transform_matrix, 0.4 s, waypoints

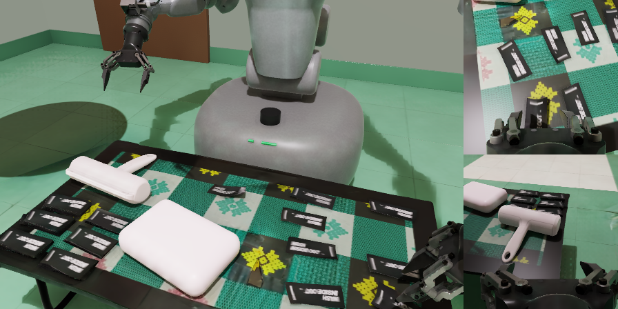R 295 -346 133, 78 19 -59, 24 -97 0, 97. L 600 347 50, -8 -41 -91, -98 18 0, 57. Camera 997 224 490, -78 -30 -55, -35 94 0
right matrix: 0.578 0.236 0.781 0.295 0.138 -0.972 0.192 -0.346 0.804 -0.003 -0.594 0.133; gripper: 0.097
left matrix: -0.164 -0.984 -0.076 0.600 -0.895 0.181 -0.409 0.347 0.416 0.001 -0.909 0.050; gripper: 0.057

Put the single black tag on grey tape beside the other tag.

left matrix: -0.162 -0.984 -0.075 0.610 -0.900 0.178 -0.397 0.369 0.404 0.003 -0.915 0.050; gripper: 0.058
